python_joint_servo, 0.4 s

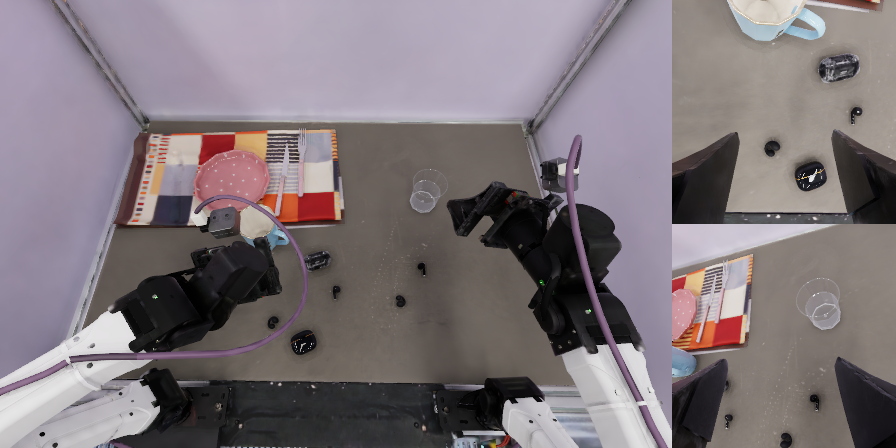R joints 4 49 45 -14 -9 21, 316 -247 267, 92 22 -32, 8 -92 -39, 89. L joints -49 62 50 -45 -30 -52, 222 149 170, 69 -3 -73, 15 -97 18, 78. Camera 12 -10 801, 45 1 -89, 1 -100 0
right.servo_j([0.061, 0.860, 0.789, -0.244, -0.156, 0.360])
right.gripper.move(0.089)
left.servo_j([-0.854, 1.079, 0.881, -0.779, -0.521, -0.906])
left.gripper.move(0.078)

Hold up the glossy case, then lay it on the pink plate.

left.servo_j([-1.031, 1.288, 1.000, -1.032, -0.490, -1.312])
